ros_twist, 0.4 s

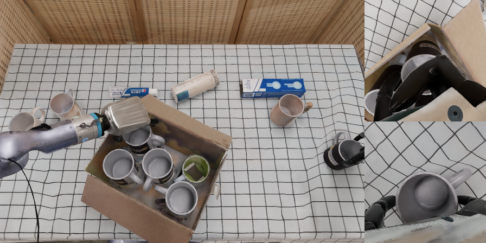R 434 -536 85, 6 32 -95, 78 -61 -15, 81, tips -4 80 134, -11 147 143, -22 76 95, -35 84 77, -53 81 72. L 455 114 192, -7 -4 -100, 46 -89 0, 85, tips -2 73 135, 10 148 139, 20 79 90, 36 82 80, 49 81 62. Camera 220 -11 864, 37 0 -93, 2 -100 1

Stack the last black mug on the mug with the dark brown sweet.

right_twist: {linear: {x: -0.001, y: 0.003, z: 0.019}, angular: {x: -0.01, y: -0.01, z: 0.00}}
right_gripper: {position: 0.036}
right_thumb: {thumb_x: 0.000, thumb_y: 0.000, thumb_z: 0.000}
right_index: {index_x: 0.000, index_y: 0.000, index_z: 0.000}
right_middle: {middle_x: 0.000, middle_y: 0.000, middle_z: 0.000}
right_ring: {ring_x: 0.000, ring_y: 0.000, ring_z: 0.000}
right_little: {little_x: 0.000, little_y: 0.000, little_z: 0.000}
left_twist: {linear: {x: -0.035, y: 0.017, z: 0.071}, angular: {x: 0.08, y: -0.18, z: -0.07}}
left_gripper: {position: 0.097}
left_thumb: {thumb_x: 0.000, thumb_y: -0.005, thumb_z: 0.003}
left_index: {index_x: -0.001, index_y: 0.005, index_z: -0.001}
left_middle: {middle_x: 0.000, middle_y: 0.000, middle_z: 0.000}
left_ring: {ring_x: 0.000, ring_y: 0.000, ring_z: 0.000}
left_little: {little_x: 0.000, little_y: 0.000, little_z: 0.000}
